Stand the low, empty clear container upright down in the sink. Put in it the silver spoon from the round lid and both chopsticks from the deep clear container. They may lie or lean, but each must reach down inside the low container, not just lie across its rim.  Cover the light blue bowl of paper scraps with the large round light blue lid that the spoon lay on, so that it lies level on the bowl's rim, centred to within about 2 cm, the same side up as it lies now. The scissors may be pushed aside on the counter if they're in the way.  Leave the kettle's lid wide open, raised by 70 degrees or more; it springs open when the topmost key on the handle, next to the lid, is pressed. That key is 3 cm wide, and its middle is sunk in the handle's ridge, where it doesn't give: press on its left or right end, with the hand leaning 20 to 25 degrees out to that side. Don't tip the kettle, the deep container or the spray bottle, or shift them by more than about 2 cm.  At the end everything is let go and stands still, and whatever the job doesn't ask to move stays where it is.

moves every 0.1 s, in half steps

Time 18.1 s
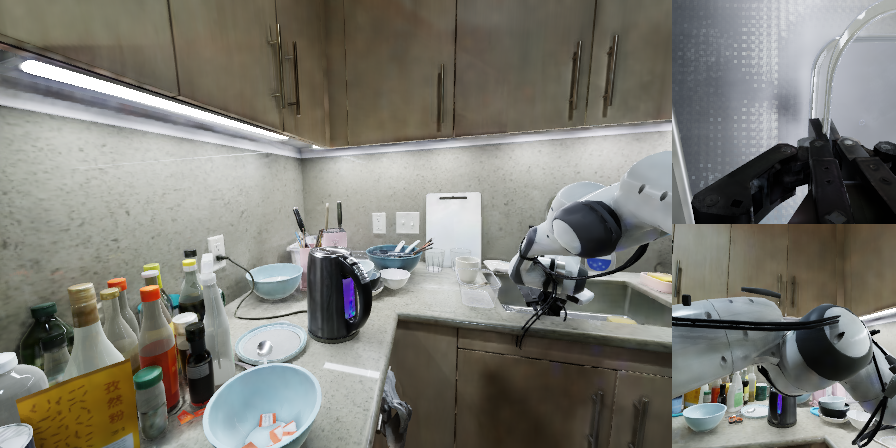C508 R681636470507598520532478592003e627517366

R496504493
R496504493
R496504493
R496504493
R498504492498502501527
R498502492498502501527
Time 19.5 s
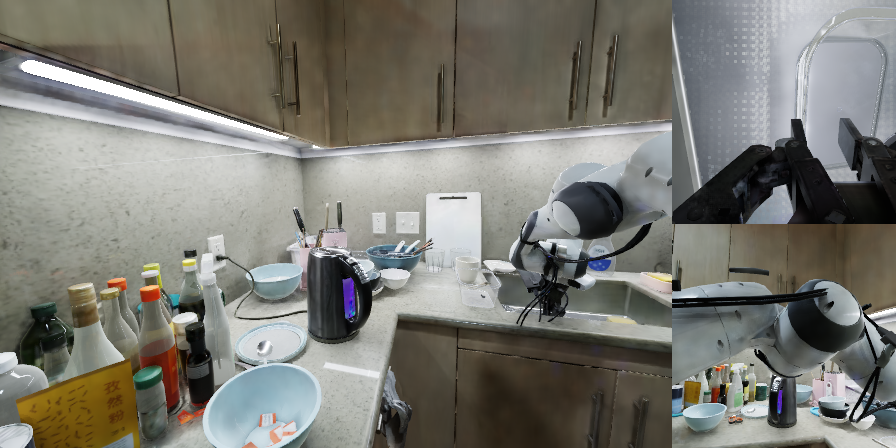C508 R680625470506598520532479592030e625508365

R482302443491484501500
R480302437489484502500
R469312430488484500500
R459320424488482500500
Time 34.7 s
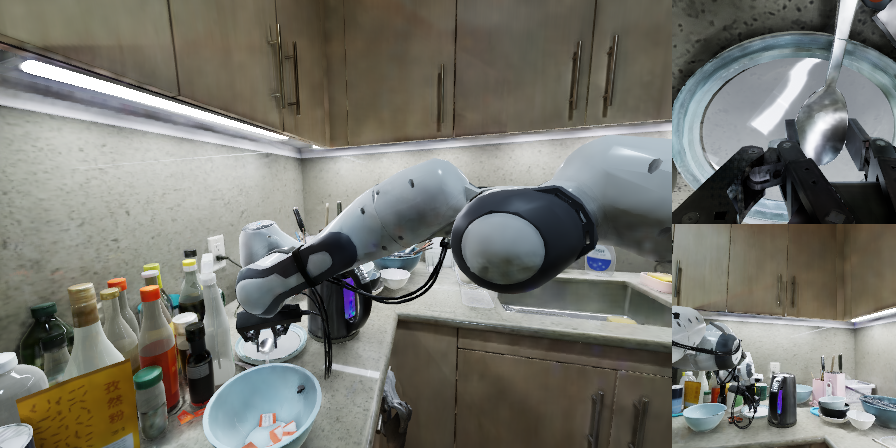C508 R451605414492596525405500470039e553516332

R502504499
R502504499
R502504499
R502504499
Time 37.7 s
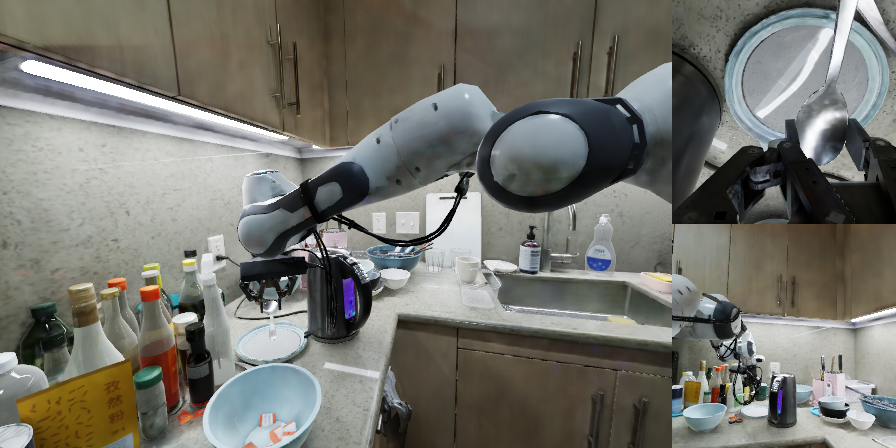C508 R456578413492597525405500470039e558495329

R502512499
R498510501
R497506502
R495500503
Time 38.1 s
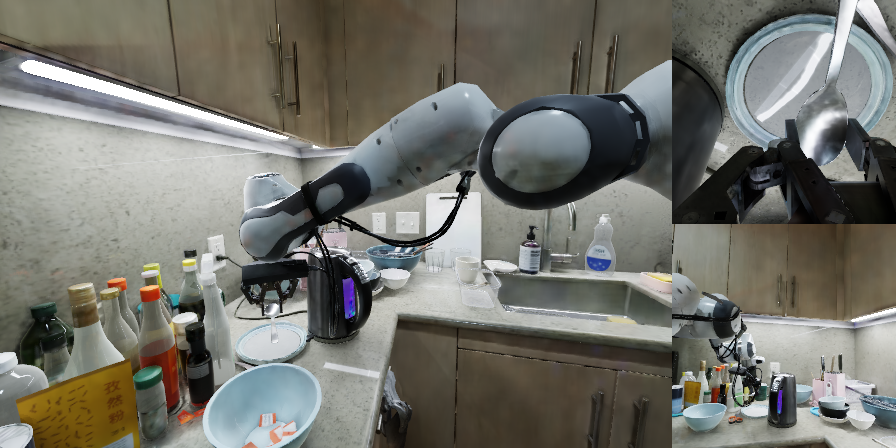C508 R456579412493597524405500470039e558494329

R495498503
R495500503
R495500503
R495500503
R495500503
R495500503
R495500503
R497502502
R497502502
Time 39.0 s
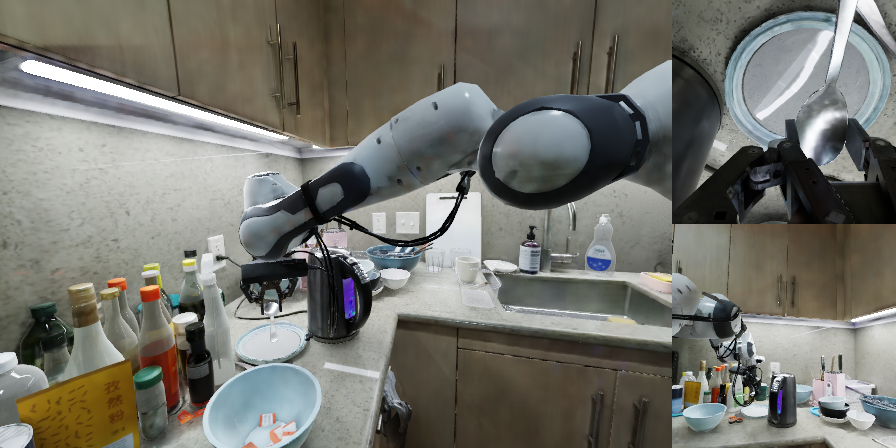C508 R456579412492597525405500470039e558494329

R498504501
R498504501
hold
hold
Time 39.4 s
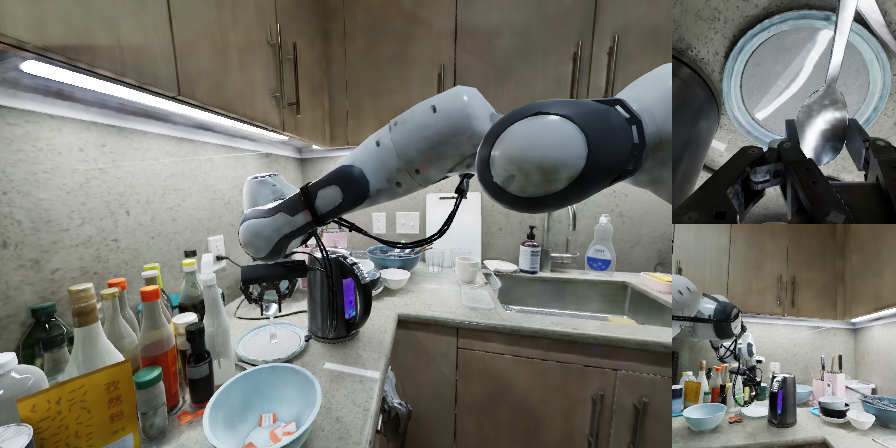C508 R455579413492597525405500470039e558495329

hold
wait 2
R503498498
R503500498
R517486482
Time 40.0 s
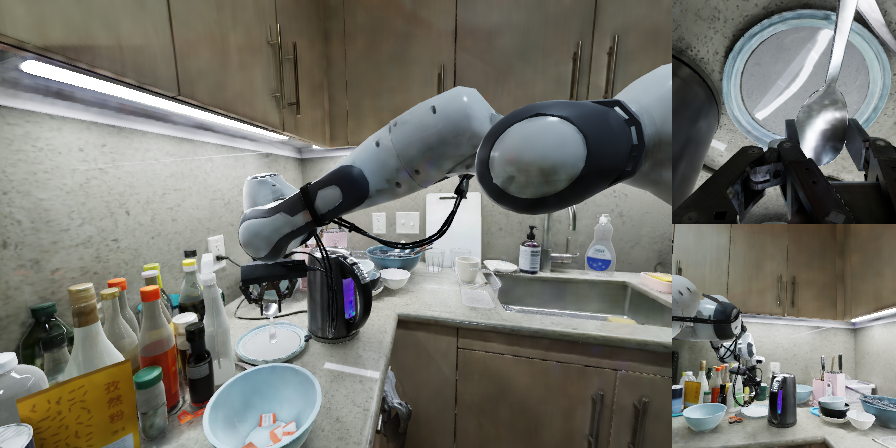C508 R455579413492597525405500470039e558494329

R533474466
R563452434
R590432406
R621424375502496499490
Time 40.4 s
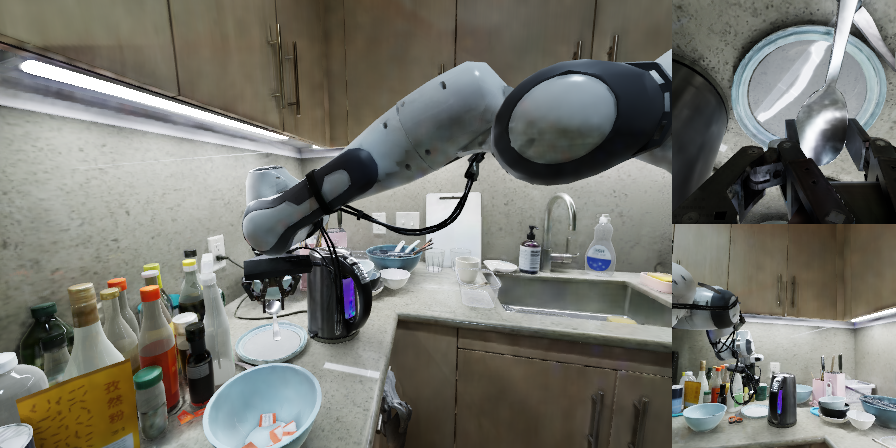C508 R459574408492597524405500469039e562485325

R647426352502490499490
R671442335503484498490
R696476318501478495490
R724514315498472489490
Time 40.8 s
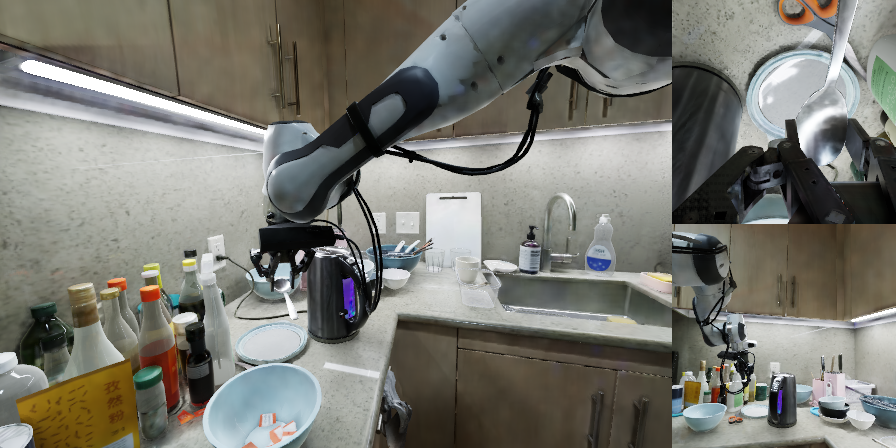C508 R470555393485595527408496462039e577463313

R745544314496468486490
R765556351495462484490
R769546388495458489490
R755522450497454495490
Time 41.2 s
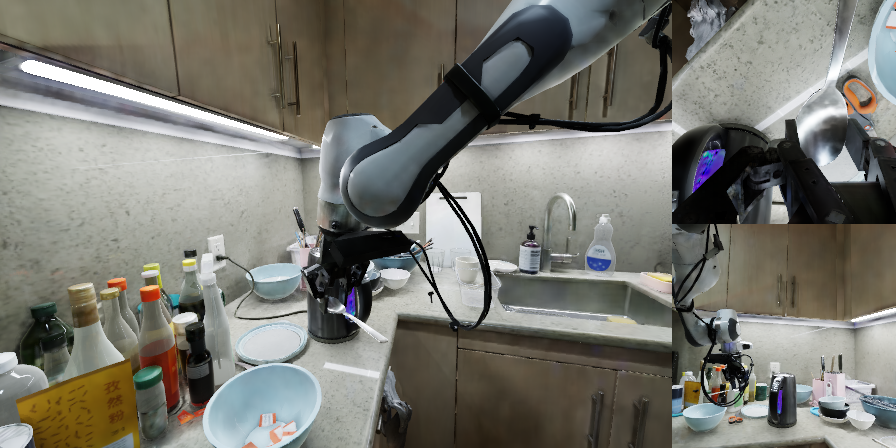C508 R501561375488597521416502446039e597450301

R737494501498454501490
R718482536499456503490
R703480552500456504490
R690486558502458503490
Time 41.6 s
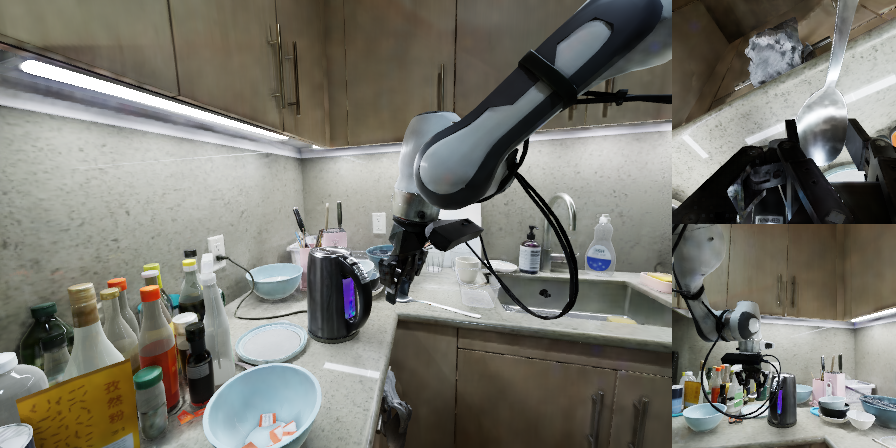C508 R530559382486598517427501432039e613446294

R681490559502458503490
R676496559499460503490
R673498561498462501490
R670500565500466500490
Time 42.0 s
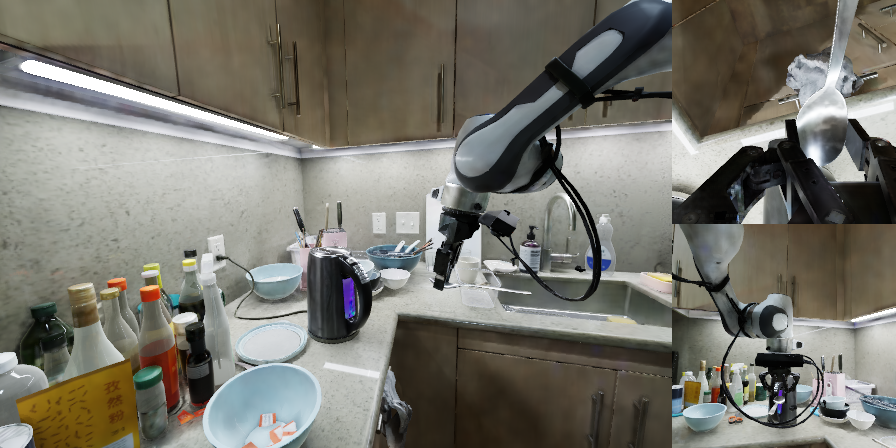C508 R560558396483598513443501418039e622446292

R667500571501468497490
R663500576504474495490
R661502585506480491490
R661510592510484489490
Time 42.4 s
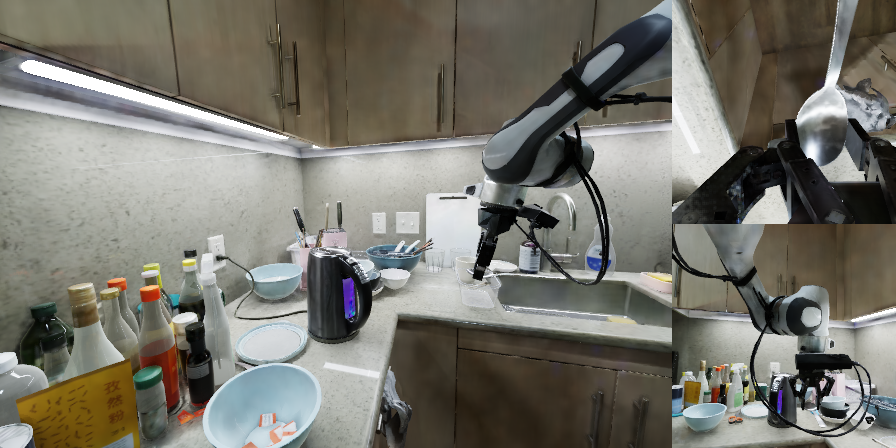C508 R586557407484598513453504412039e625446294

R661516596509486488490
R662522601510488485490
R663524607510490485490
R664524611510490485490
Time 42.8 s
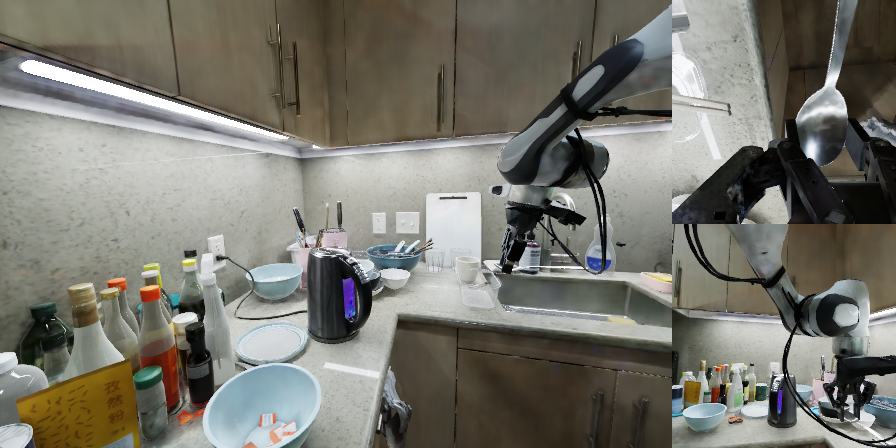C508 R611559421487598517458510410039e622447302

R666524615511490484490
R669526617510490482490
R672528618510490482490
R674528617510490482490
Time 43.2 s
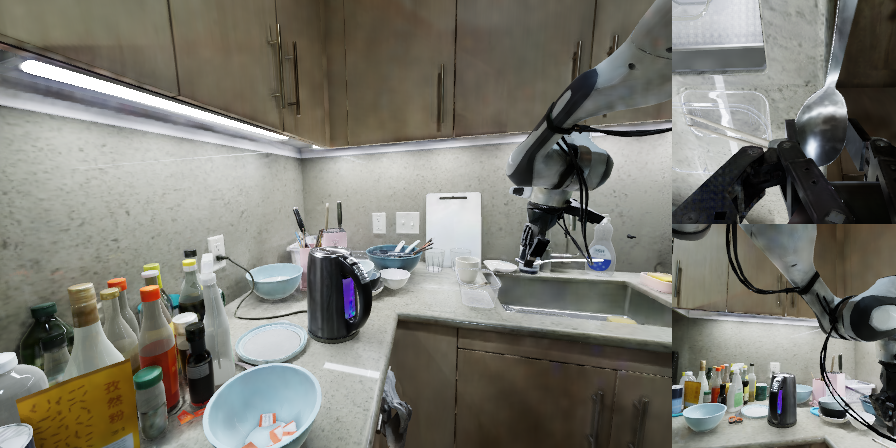C508 R635560436492597522462518409039e615451315

R676530616507490481490
R673532615507488481490
R669536617508488483490
R657554615508488486490
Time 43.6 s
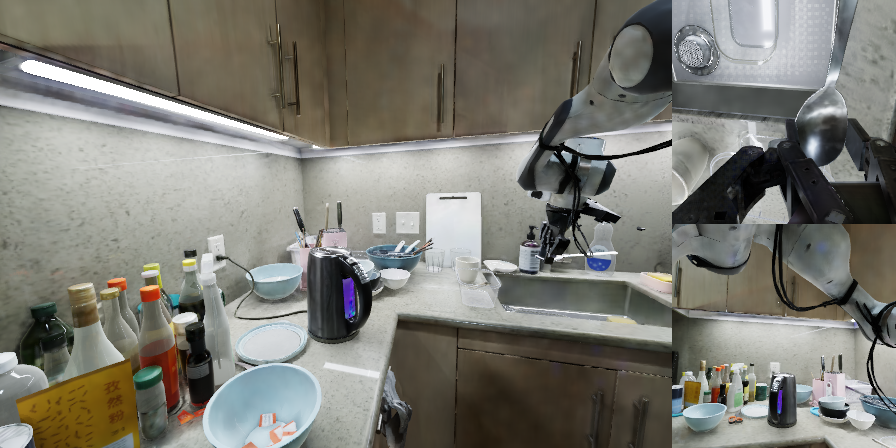C508 R657562449498596526468524408039e613459330

R647570612508490486490
R623598606504492491490
R603618601503496493490
R577638591
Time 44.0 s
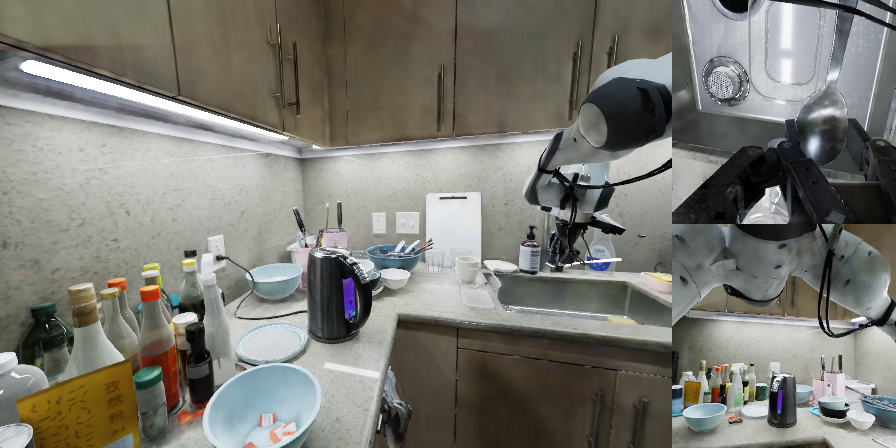C508 R677576464502596529473528408039e620475348

R559648586
R544648576
R539642572
R533612562505500497490
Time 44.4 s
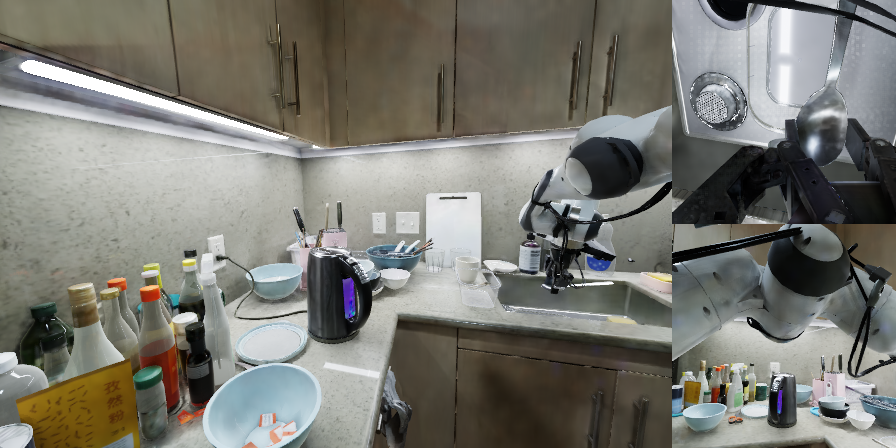C508 R681598472501596526473526407039e625492359

R532584553507500496490
R527546540508500498490
R523516530508502498490
R520498521509502499490
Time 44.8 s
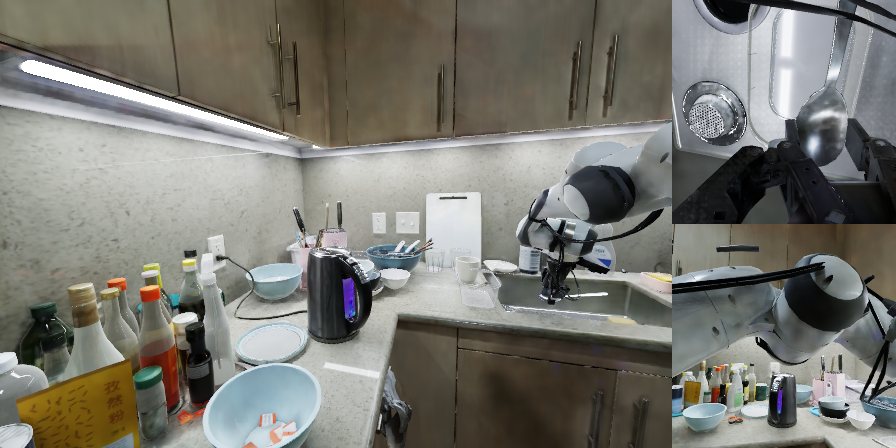C508 R683607476501596526475526407039e628501362

R517492516507504500490
R516492511506504499490
R514496508504504500490
R512500504
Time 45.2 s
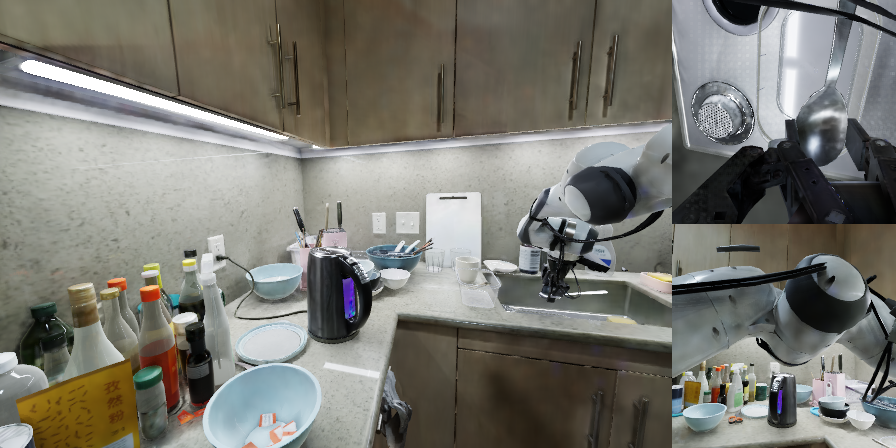C508 R684606477502596528474528407039e629502363

R509502504
R505502501
hold
hold
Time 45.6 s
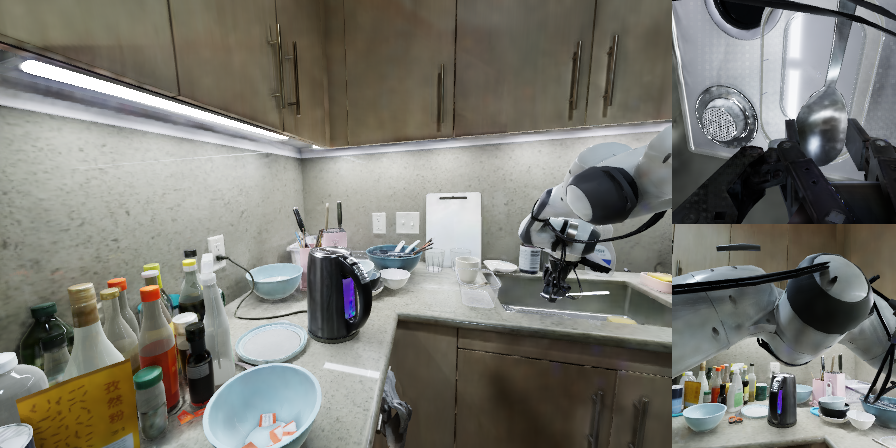C508 R685606478502596529474529408039e630502363

hold
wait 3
R497516511
R495534522500502500490
R493564542500504500490
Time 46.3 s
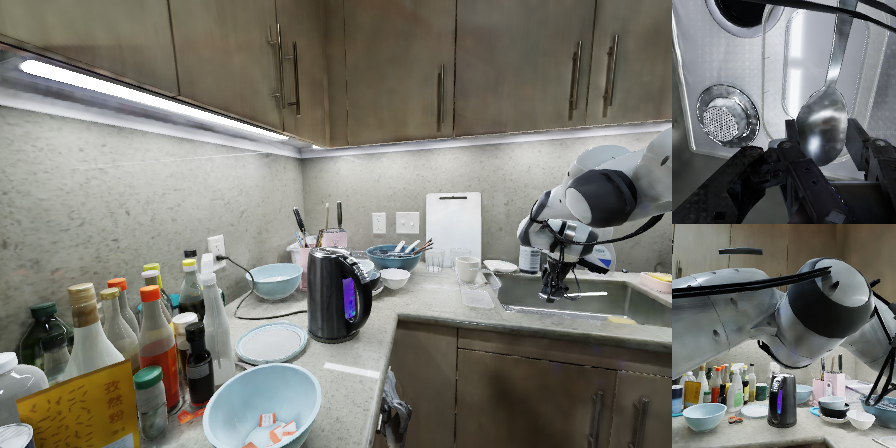C508 R684608479502596529472529408039e630505363

R493590558500506500490
R497614560
R502630553499504498490
R506622536
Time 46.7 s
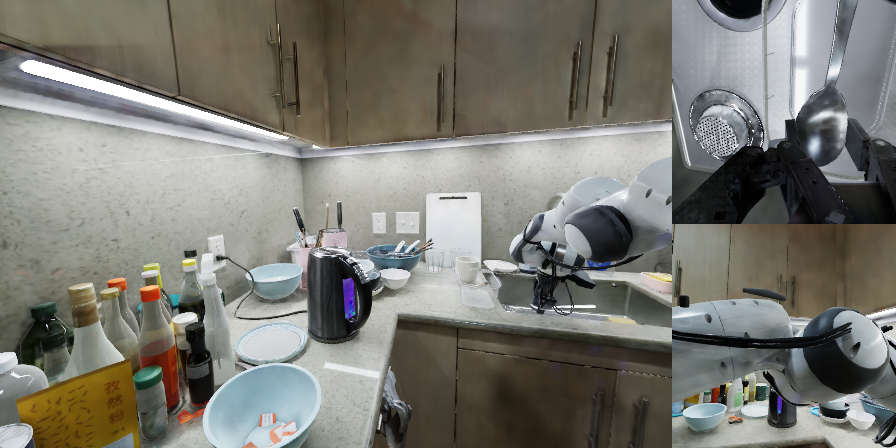C508 R683623486503595530469529410039e633521366

R507606524
R507576515
R505552511
R503524510
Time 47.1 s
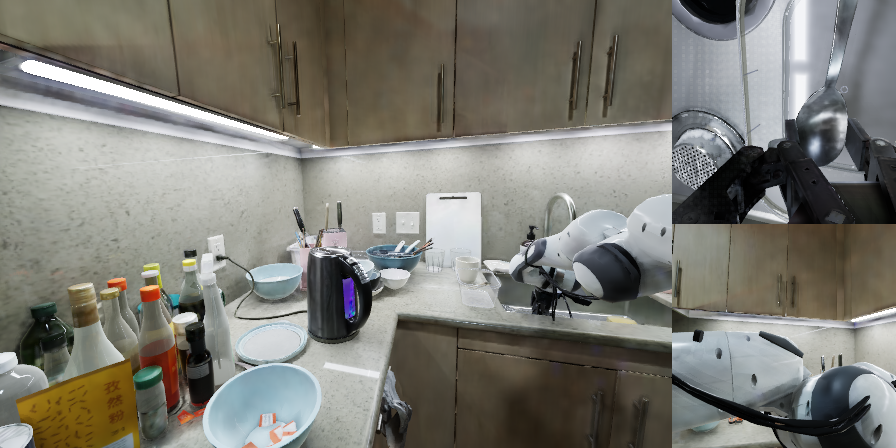C508 R683636487504595530468530410039e637537365

R501508506
hold
hold
R500500496495496499490
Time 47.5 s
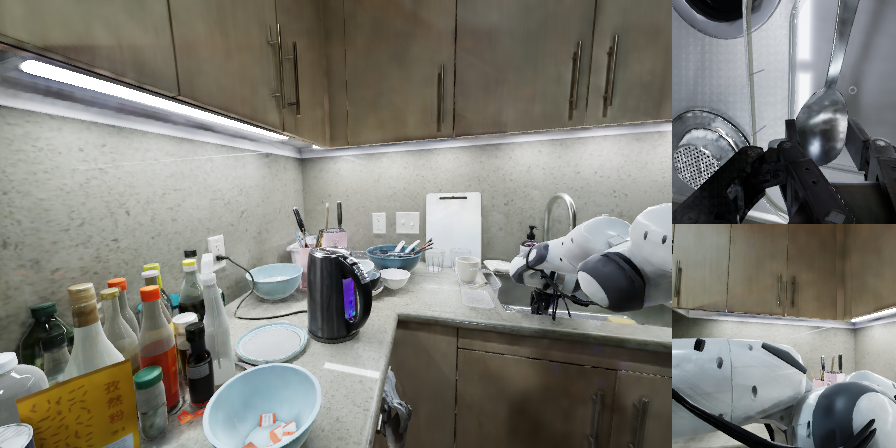C508 R683637489503595531468531410039e639541364

R501500495495496499490
R501500495
R502500496
hold
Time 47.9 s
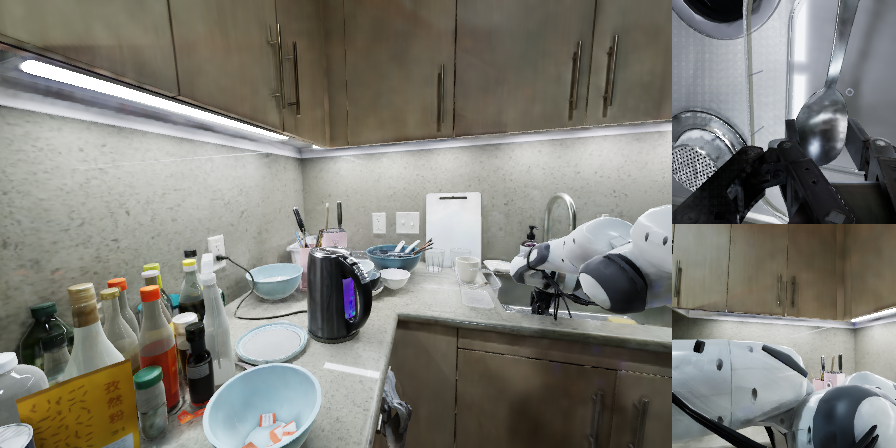C508 R684637488503596529470529409039e639542363

hold
hold
hold
R500500500500500500514
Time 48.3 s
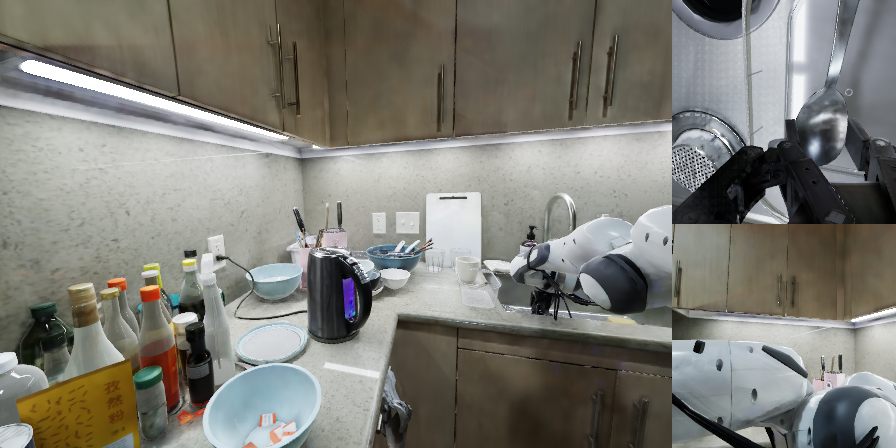C508 R684637488503596529470529409039e639542363

R500498500500500500508
R500498500500500500508
hold
R499476491
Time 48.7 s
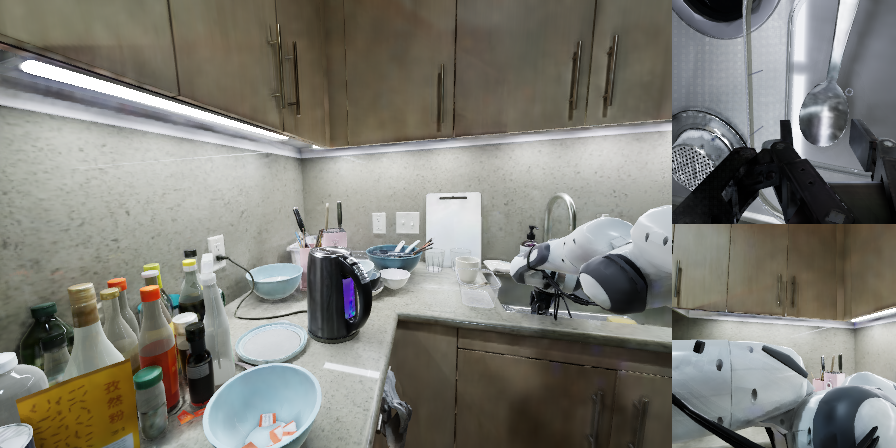C508 R684637488503596529470529409046e639542363

R498454485
R495412473
R489378460
R477348444495512503500
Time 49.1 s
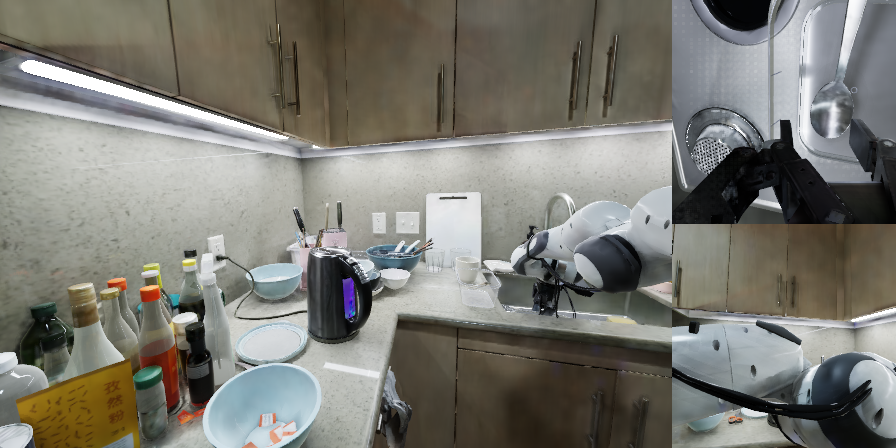C508 R686629489505595530470530410046e638533365

R467332431492524507500
R460324419491534508500
R461324409487542510500
R449332400485546509500
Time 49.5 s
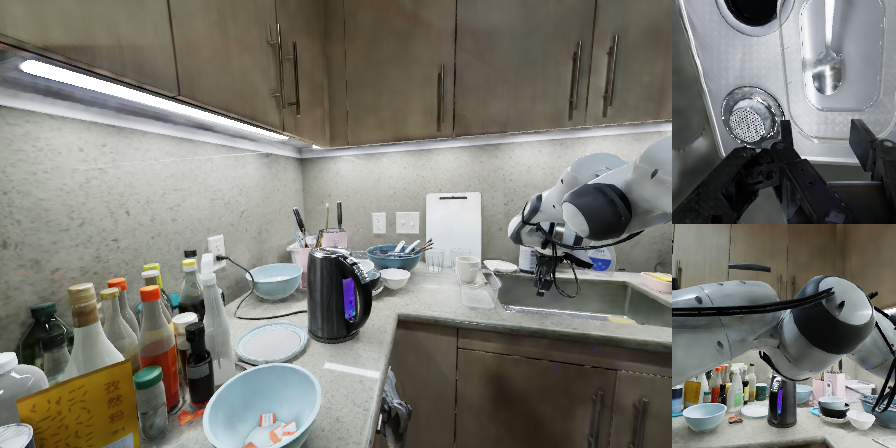C508 R682604486506595529458529414046e629509364

R439338399485550509500
R424366406485556509500
R413390415485560509500
R409422424483566510500
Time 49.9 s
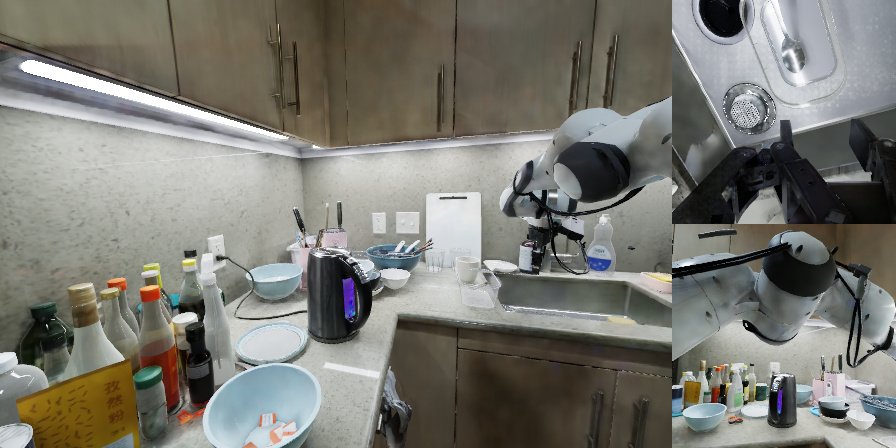C508 R671579477509598519433520428046e618490358

R410440433480570510500
R404454442480572510500
R399458449480572510500
R391458456481572507500
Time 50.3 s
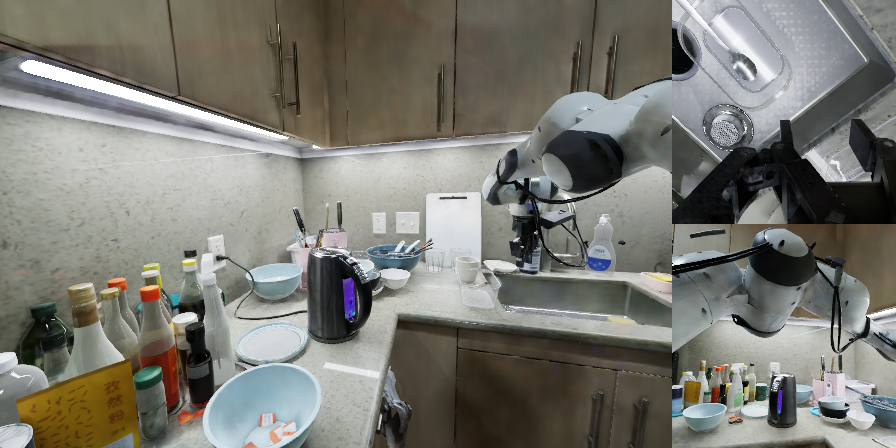C508 R655573470508600505412510454046e610486355

R387456464481572507500
R384454467483572506500
R385454469483572506500
R387454472482572504500
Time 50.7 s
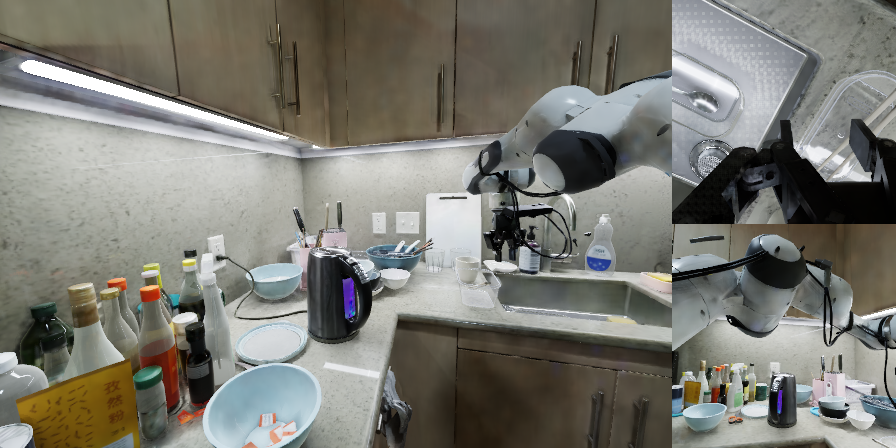C508 R636567466504600493401503488046e606485354

R386456474483572506500
R390460480483570506500
R390466485484566508500
R410478491488552507500
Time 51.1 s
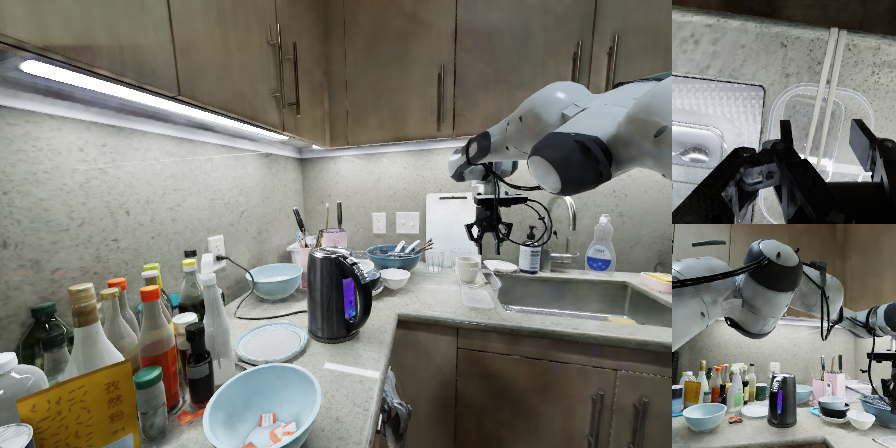C508 R620560462498599483403502522046e604486355

R430486496490540506500
R455496499494526506500
R473500502499514505500
R484502505499508505500
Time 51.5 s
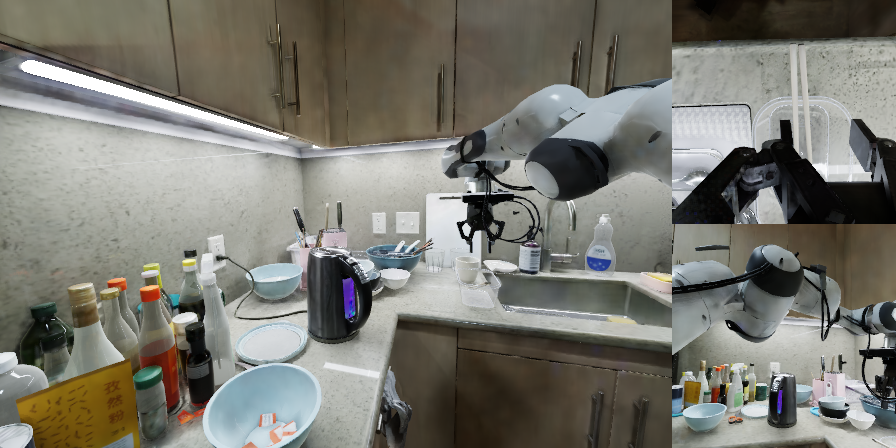C508 R614559461496598480406503534046e603488355

R488502503500504507500
R488502503501504506500
R490500503501502506500
R492500502
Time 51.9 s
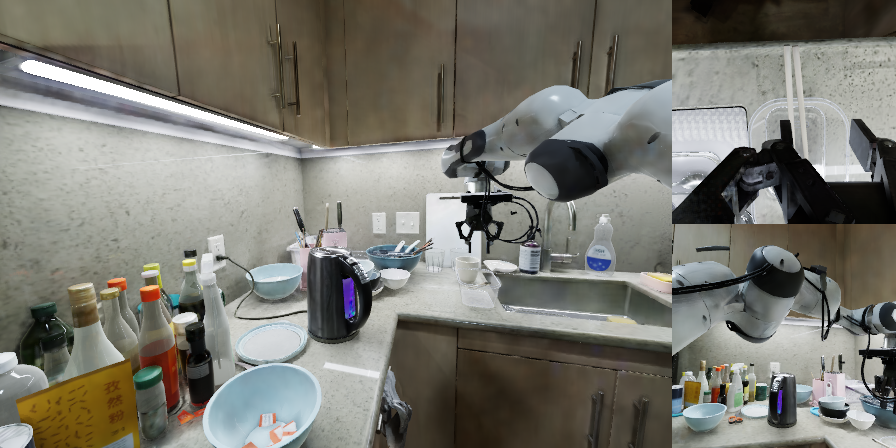C508 R613559461494598480406502535046e603488356

hold
hold
hold
hold
